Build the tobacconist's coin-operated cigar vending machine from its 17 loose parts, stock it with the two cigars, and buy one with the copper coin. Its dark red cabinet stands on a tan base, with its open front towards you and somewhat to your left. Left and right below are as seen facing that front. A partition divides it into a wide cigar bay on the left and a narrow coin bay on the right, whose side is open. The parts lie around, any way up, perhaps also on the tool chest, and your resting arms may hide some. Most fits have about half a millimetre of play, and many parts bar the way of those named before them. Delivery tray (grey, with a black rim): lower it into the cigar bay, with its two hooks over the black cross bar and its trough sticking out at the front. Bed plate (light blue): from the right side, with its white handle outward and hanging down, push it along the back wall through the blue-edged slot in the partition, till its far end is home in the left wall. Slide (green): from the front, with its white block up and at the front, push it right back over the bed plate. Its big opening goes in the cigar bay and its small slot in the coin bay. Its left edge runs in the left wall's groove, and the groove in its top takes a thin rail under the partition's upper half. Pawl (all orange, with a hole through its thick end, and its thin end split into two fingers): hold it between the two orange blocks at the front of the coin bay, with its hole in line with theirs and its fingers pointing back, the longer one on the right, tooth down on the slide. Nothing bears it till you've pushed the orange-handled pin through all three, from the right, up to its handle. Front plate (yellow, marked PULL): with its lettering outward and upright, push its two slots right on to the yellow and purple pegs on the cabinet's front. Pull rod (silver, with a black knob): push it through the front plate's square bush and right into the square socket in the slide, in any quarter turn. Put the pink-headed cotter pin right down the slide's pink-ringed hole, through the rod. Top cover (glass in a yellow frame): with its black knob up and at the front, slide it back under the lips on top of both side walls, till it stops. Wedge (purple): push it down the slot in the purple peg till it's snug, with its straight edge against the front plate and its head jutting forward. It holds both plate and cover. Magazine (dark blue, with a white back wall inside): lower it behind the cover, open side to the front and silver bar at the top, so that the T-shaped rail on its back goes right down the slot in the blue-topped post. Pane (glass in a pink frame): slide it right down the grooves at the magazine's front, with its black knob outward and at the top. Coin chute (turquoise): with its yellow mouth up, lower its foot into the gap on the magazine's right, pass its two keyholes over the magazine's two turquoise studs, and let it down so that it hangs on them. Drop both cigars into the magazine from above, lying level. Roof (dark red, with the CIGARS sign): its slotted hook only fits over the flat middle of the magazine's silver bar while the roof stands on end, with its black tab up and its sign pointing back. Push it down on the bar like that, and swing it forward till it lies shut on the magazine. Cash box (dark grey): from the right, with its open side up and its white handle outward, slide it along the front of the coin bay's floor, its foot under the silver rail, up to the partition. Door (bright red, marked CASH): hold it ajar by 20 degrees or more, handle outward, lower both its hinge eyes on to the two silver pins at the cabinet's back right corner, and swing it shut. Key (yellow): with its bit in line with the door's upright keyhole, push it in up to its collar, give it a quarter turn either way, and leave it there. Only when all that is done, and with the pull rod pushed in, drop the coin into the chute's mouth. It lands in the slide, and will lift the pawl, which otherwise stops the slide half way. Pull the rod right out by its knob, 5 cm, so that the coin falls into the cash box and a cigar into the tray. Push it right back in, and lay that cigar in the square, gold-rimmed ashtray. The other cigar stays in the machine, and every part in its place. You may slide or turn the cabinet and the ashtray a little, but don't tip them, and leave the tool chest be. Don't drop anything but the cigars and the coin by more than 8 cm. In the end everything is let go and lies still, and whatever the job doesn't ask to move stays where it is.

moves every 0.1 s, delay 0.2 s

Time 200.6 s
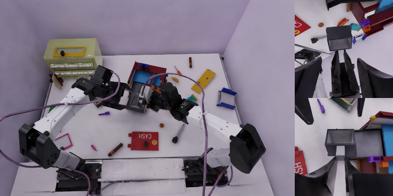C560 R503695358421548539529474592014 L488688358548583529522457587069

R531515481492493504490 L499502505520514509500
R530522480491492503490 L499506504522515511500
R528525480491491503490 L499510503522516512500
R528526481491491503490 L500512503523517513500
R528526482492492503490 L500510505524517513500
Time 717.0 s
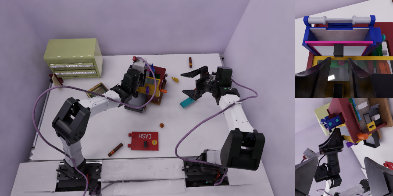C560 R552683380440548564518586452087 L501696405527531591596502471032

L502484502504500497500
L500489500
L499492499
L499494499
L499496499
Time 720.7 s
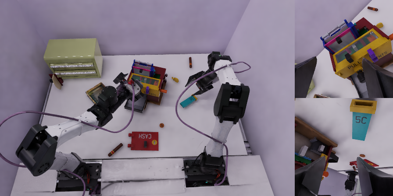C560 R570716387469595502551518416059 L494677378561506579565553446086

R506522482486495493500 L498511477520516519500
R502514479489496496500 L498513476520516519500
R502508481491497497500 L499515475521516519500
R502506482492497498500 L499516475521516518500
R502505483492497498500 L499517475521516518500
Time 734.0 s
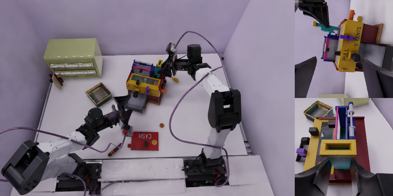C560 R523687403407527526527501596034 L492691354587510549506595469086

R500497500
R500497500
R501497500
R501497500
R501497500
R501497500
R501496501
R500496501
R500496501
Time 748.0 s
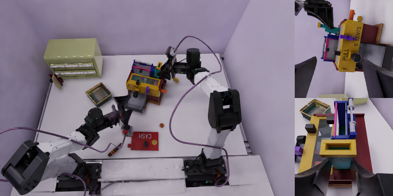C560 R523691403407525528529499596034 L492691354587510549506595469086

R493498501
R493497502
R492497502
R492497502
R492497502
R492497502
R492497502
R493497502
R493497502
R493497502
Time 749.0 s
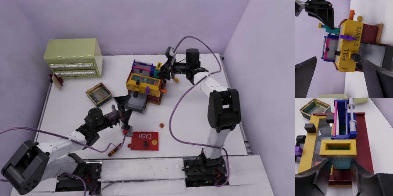C560 R522692403408526528529500596034 L492691354587510549506595469086

R494497502
R494497502
R493497502
R493497502
R494498502
R494498502
R494498502
R494498502
R496497501
R499496501
R500496499
R502496498
R499496498
R497496498
R497494498
R497493498
R497492498
R497490498
R497490498
R497490498
R498493498
R498495498
R498497498
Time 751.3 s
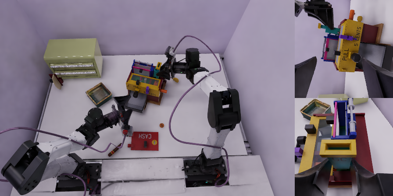C560 R522691403408526528529500596034 L492691354587510549506595469086

R501499498
R502501498
R503503498
R504503498
R504503498
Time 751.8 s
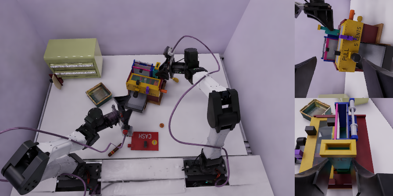C560 R521691403408526528529499596034 L492691354587510549506595469086

R503502499
R502502499
R502501500
R501500500
R501500501
R500499501
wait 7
R500498501
R500497501
R500497500
R500497500
R500496500
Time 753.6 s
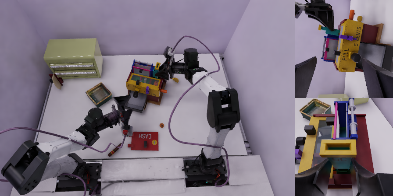C560 R521692404408526528529499596034 L492691354587510549506595469086

R500496500
R500496500
R500496500
R500497500500499500490
R500498500
R500499500
R501500500499500499490
R501502500
R501503500499501499490
R501505500498501499490
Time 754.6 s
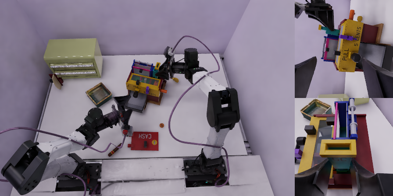C560 R521692404407526527528500596034 L492691354587510549506595469086

R501507500
R500508500497501498490
R501510500497502498490
R501510501498502499490
R502510501
R502510501499501499490
R502510501500501499490
R502509500
R502509500501501499490
R502509500
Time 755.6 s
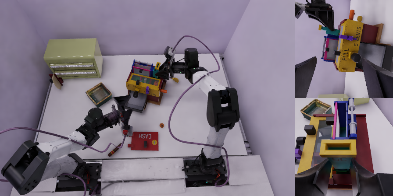C560 R521692404407525527528500596034 L492691354587510549506595469086

R502509500
R502508500
R502509500
R502509500
R502509500
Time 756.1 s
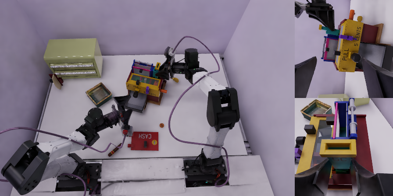C560 R521692404407524526527499596034 L492691354587510549506595469086

R502508500
R502509500
R502509500
R502509500
R502508500
R502508500
R502508500499502498490
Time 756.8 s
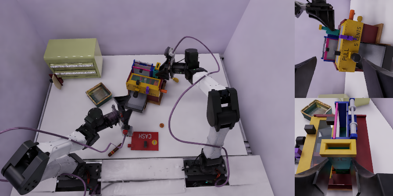C560 R521692404406524526527499596034 L492691354587510549506595469086

R500504499
R499500499
R499500499499502498520
R499500499499502498520
R499500499499502498519
R502502499497502498500
R505503499496503498500
R505503499496503498500
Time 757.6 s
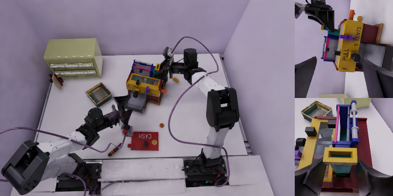C560 R519692404406523526526496597053 L492691354587510549506595469086

R505502498496502498500
R504500498497501499500
R503498498
R501495499
R500494500
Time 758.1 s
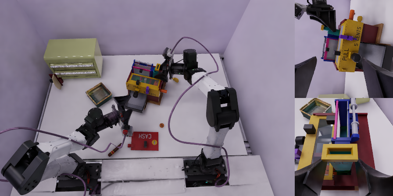C560 R520694403407526527528500596053 L492691354587510549506595469086

R500493501
R500493501
R500493501
R500493501
R500493501
R500494501
R500497500
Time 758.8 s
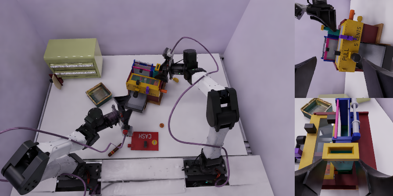C560 R520693403407526526528500596053 L492691354587510549506595469086

hold
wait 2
R507500497 L491501502495497498500
R514499494499499500500 L483502504490493497500
R520499491 L473501507484488494500
R522501486496498500500 L467500507481486492500
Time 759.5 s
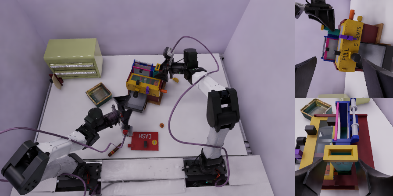C560 R521692404407526527528498596053 L491691355586511550507594468086

R520504480495497499489 L463502508478484491500
R518508475493496499489 L462504509476482491500
R513509466493494499491 L462505508475482490500
R509509458493493499500 L463503507475481489500
R502510448493491498500 L462503506476481489500
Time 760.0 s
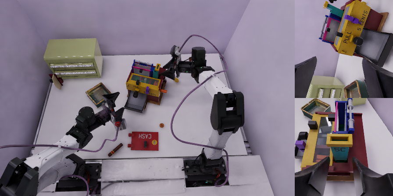C560 R529687401407525528527495596042 L478689358577513563524585454086

R496509443493489498500 L462504505476481489500
R495511454493491498500 L473505503481486491500
R489515454492490498500 L475506501482487492500
R484519452492489497500 L477506500482488492500
R480521450491488497500 L476503500484487492500
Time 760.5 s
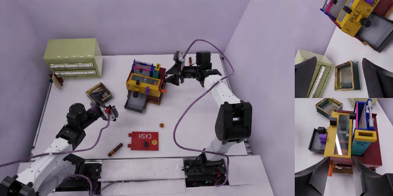C560 R531683388406527522520492598042 L465688361564520574543571444086

R475521447493486497500 L475498500485486491500
R473521449494485496500 L476499499485487491500
R472524449493484496500 L475500499485487491500
R470529450493484495500 L475499498485486491500
R471533452492484494500 L476500497486486491500
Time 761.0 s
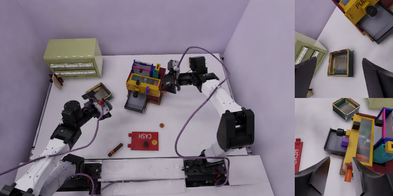C560 R522684373405530507504490599042 L455688362554527580557558442086

R471535452492484493500 L477499496486486491500
R481530465493489494500 L483500496489490493500
R482534467493489493500 L483500496489490493500
R481538467492489492500 L482500495489489493500
R476542462492486491500 L479498496488488492500
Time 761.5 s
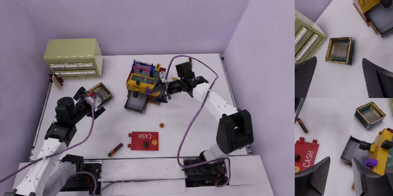C560 R511688360406533491486489598042 L448688362545534583569547444086

R480541467491489491500 L484497496490490493500
R481546469491489490500 L484499496490490493500
R482547469491489489500 L485502495489490493500
R478550464491487488500 L480502495487488492500
R482545468491489489500 L484500496490490493500
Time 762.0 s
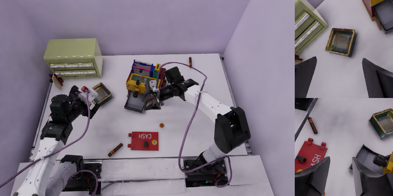C560 R502693351410536477471489595042 L440687361536540584579536450086

R483542469492489489500 L485500495490489493500
R483541471494489489500 L486502493489489492500
R479543467494487489500 L482501493488488492500
R482537471495489490500 L484499495490489493500
R483536472495489490500 L484499495490489493500
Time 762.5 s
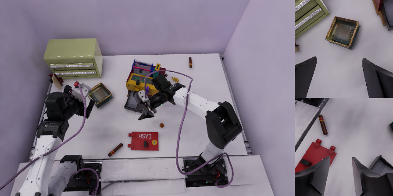C560 R493704340418542461455495589042 L434687360527547584587525458086

R483535472496490490500 L484500494490489493500
R479538469496488490500 L480499494489487492500
R477543463495486489500 L477499492488485491500
R478541466496487490500 L478501491487485490500
R483537473497490491500 L481502490487486490500
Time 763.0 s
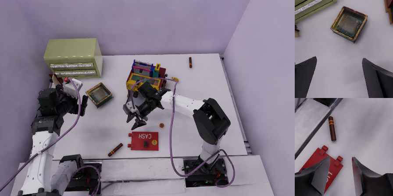C560 R485711331426545450443498582042 L427686359519553582593517467086

R487532478497493492500 L483502490487486490500
R488528483498495493500 L485501490488487491500
R488525487499496495500 L485500491489488492500
R489523489499497495500 L487501492491490493500
R495523488497498494500 L492502493493493495500
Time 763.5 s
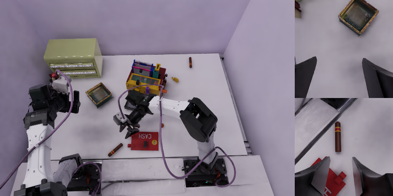C560 R476718323434548442433500575042 L418686357510563577599504484086

R498523488497498493500 L498502494495496496500
R501524487496499492500 L501500496497498497500
R502525486495499492500 L501499497498498498500
R503525486495499491500 L500498499
R505526486495499491500 L500498499
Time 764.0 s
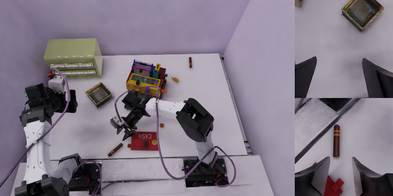C560 R474720321435548440431498573042 L416687355508567574599501489086

R506525487495500491500 L500498499
R506524489495500491500
R507523490495500491500
R508523489495500491500
R508523489495500491500
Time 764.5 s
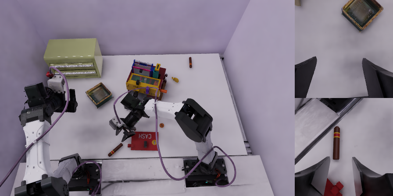C560 R473721321436548440431498572042 L416686355508567574600499490086

R508523489495500491500
R508521490495500491500
R508516492496500493500
R507509495497500495500
R505503497
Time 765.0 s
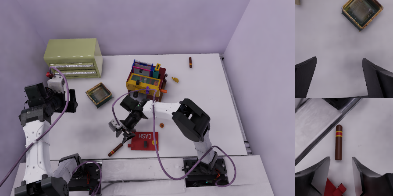C560 R474725319438549439431503572042 L416686355508567573600499490086

R502500499
hold
hold
hold
hold
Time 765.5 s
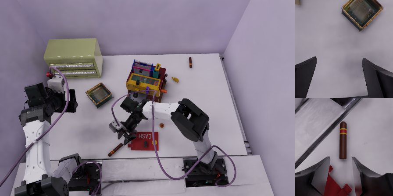C560 R475726318440550438431507572042 L416686355508567573600499490086

hold
R494505497
R490511493
R486515490
R484517489
R486513492501501502500
R486510496502502503500
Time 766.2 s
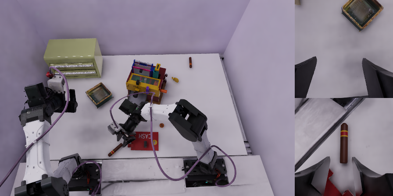C560 R473730314442550436430509571042 L416686355508567573600499490086

R488507498502502503500
R488506498502502503500
R489506498502501502500
R490506497
R492504498
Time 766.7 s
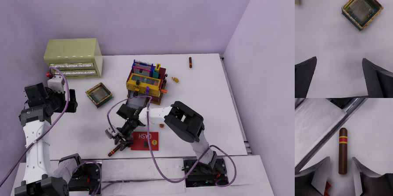C560 R470733312441550437431508572042 L416686355508567573600499490086

R492503499
R492502499501501503500
R493502500
R495502500
R496501500
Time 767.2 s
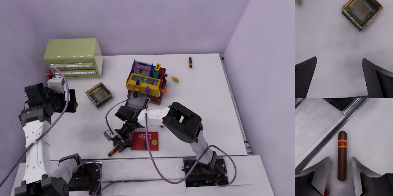C560 R469735311440550437431508572042 L416686355508567573600499490086

R497500500
R497500500
R497500500
R498500500
hold
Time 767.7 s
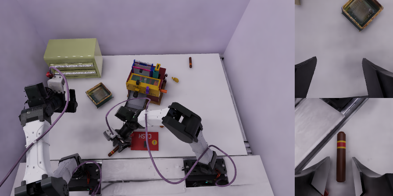C560 R468735311440549438431508572042 L416686355508567573600499490086

hold
R499500501501500500460
R500500501501500500460
R500500500500500500472
R500500500500500500485
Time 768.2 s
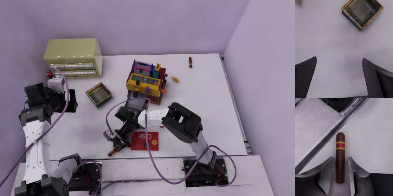C560 R468735311439549438431506572016 L416686355508567573600499490086

R500500500500500500485
R500500500500500500485
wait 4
R501495500500500499490
R503490499499500498490
R504486499
R505481498499500496490
R506474503499502496490
R504467508501503498490
R503458520503507500490 L507497506506505503500
R502450531504509502490 L513494511511510506500
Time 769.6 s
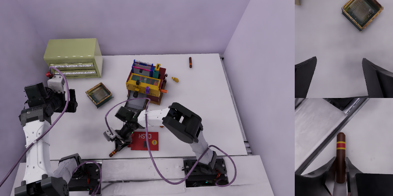C560 R470735310442552437432512573017 L416686355508567574600499490086

R503446541505512504490 L520495512513514508500
R505447548506514504490 L526499509513516509500
R507453546505513504490 L526501506511516508500
R507455544505513503490 L524503505510515508500
R506454543505512504490 L523504504509515508500
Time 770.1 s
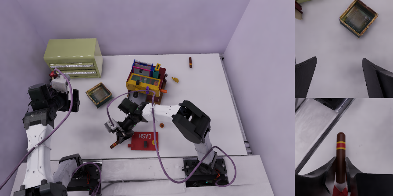C560 R472723321435554447441509581017 L421684358512558580598507480086

R508453545506513504490 L525506504509515508500
R506458536505510504490 L520505502507512506500
R507457536506510505490 L520505502508512506500
R508457537506511505490 L520504503508512507500
R510455542506512505490 L524506502509515508500
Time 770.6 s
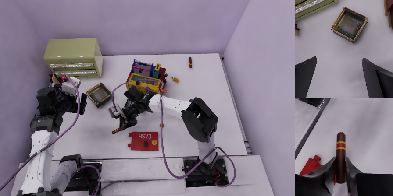C560 R475716333428555457451505587017 L427684359520552583594515468086

R508457538506511505490 L520505502507512507500
R508455539507511505490 L519504502508512507500
R510455538507511505490 L521504502509512507500
R512453542507513505490 L524505502510514507500
R511456537507511505490 L520505501509512506500
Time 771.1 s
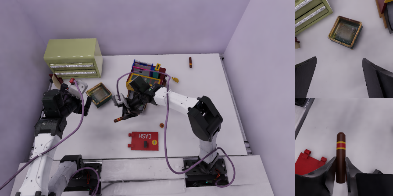C560 R478708345423556469463501593017 L434685361528545585587525458086

R512455538507512505490 L519503502510512507500
R512454538508511505490 L522502502510513507500
R514452543508513505490 L527503501511515508500
R513455538508511505490 L522503500509512506500
R515456538508512505490 L522503500510512506500
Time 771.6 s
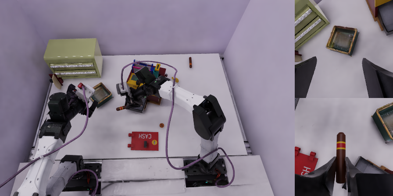C560 R482700358419555482475495597017 L441686362536539585579536450086

R516458537507512504490 L522503500511512507500
R517454542508513505490 L526503500512514508500
R515456537508512505490 L522503499510512507500
R516458539508512505490 L521502499511511507500
R517463539508512504490 L522502499511512507500
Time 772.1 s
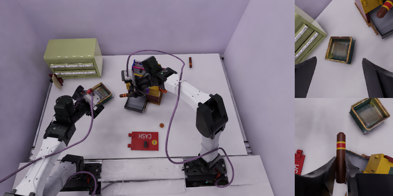C560 R486691372416554497489489599017 L449686362545532583569546444086

R518459545509513504490 L526504498512514507500
R516464540508512504490 L521504498510511506500
R517470541507512503490 L523504498511512506500
R518478541505513502490 L526505497511513507500
R519478547506514502490 L529506497512515508500
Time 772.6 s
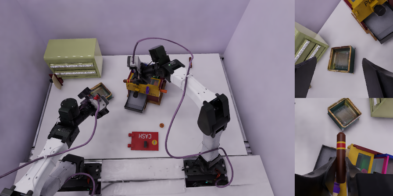C560 R491682383415551511502482598017 L455686362552526581560557444086

R523478552507515502490 L535507495514517510500
R524478553507515502490 L538506494517519510500
R522482548507514502490 L542506492519521511500
R519486543506512502490 L542504491521521511500
R515487535506510502490 L543503489522521511500
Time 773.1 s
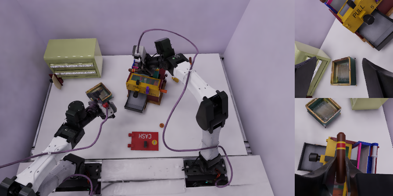C560 R498679399417550525516478596017 L466688362564520574543570443086

R512484533507509503490 L543503487522521511500
R509484527508507503490 L541502487522520510500
R507483523508505503490 L536501487521518509500
R506484520508504503490 L530500488519515507500
R505485517507503503490 L521499489514511505500
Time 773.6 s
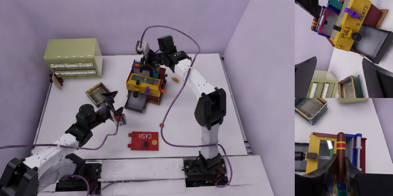C560 R501682405420551531523478595017 L479690360576516563524584451086

R506488515506503503490 L518499489512510504500
R506490513505503502490 L516502488510509504500
R506492512504503502490 L516506488508509504500
R507495510503503502490 L516508487506509504500
R507496510503503501490 L514509488506508504500
